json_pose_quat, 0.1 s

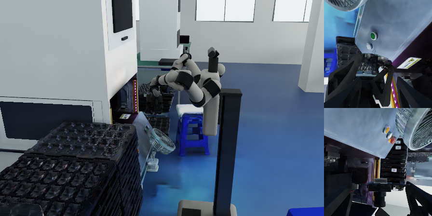R 384 10 90, 29 82 -50, -95 31 -5, 69. L 371 41 136, 30 -39 -87, 92 37 15, 46. Camera 66 1790 782, 13 -93 -34, -99 -13 0
{"right": {"position": [0.384, 0.010, 0.090], "rotation": [0.417, -0.519, 0.693, 0.276], "gripper": 0.069}, "left": {"position": [0.371, 0.041, 0.136], "rotation": [0.242, 0.555, 0.792, -0.077], "gripper": 0.046}}

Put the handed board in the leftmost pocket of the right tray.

{"right": {"position": [0.382, -0.008, 0.081], "rotation": [0.420, -0.500, 0.708, 0.269], "gripper": 0.052}, "left": {"position": [0.372, 0.073, 0.152], "rotation": [0.248, 0.516, 0.816, -0.072], "gripper": 0.056}}
